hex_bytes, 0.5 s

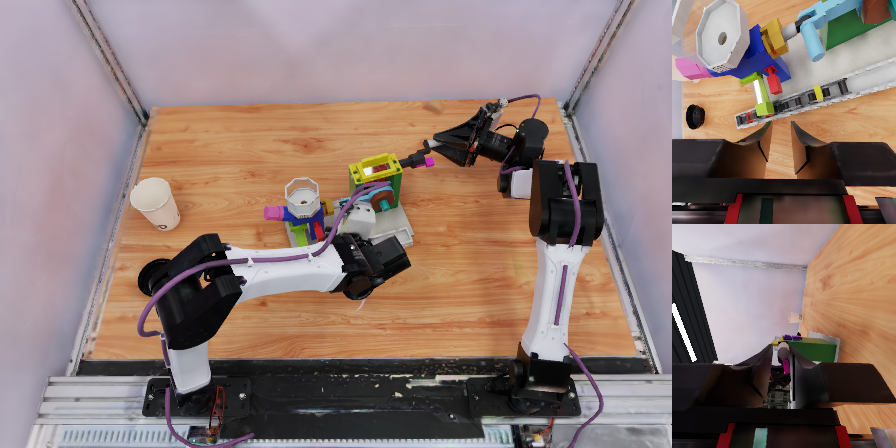R 193 806 689, -89 -4 44, -1 100 6, 25. L -50 866 437, -25 61 75, 93 37 1, 29. Camera 955, -3 86 51, 100 4 0

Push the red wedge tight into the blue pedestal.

800800800800800800B818217E18768369744E0AB9
